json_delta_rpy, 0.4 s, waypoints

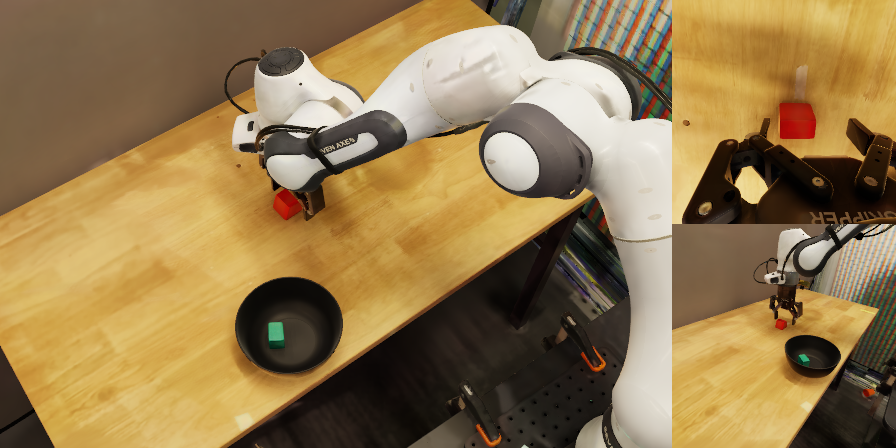R 658 190 30, -2 -1 -100, -98 -18 3, 83. Camera -84 556 1181, 48 -29 -83, -52 -86 0

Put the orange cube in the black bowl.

{"arm": {"position": {"x": 11.0, "y": 3.7, "z": -8.7}, "rotation": {"roll": 0.6, "pitch": -1.2, "yaw": 0.1}, "grip": 0.46}}
